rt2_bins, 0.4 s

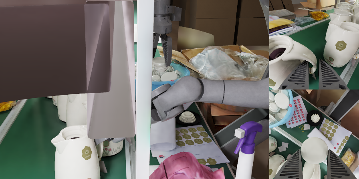R 412 -43 319, -1 0 -100, -58 82 0, 84. L 644 258 139, 56 -52 -64, -68 -73 -1, 32. Camera 577 1222 714, -5 -92 -38, -100 5 0

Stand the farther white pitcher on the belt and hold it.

0 128 128 128 128 128 128 126 126 125 121 128 128 121 202
